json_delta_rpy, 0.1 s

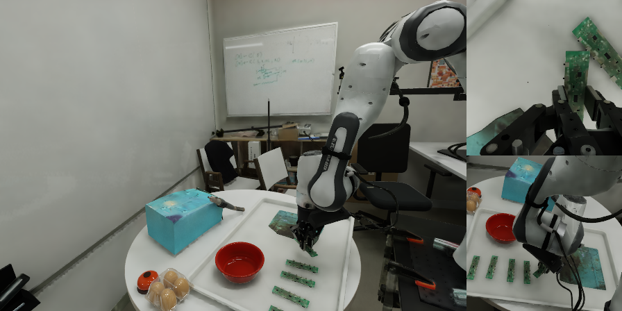R 452 32 54, 1 0 -100, 62 78 1, 25. Camera 302 740 590, 50 -82 -27, -86 -51 -5

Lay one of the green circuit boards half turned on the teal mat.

{"arm": {"rotation": {"roll": 0.0, "pitch": -0.1, "yaw": -11.7}, "grip": 0.01}}
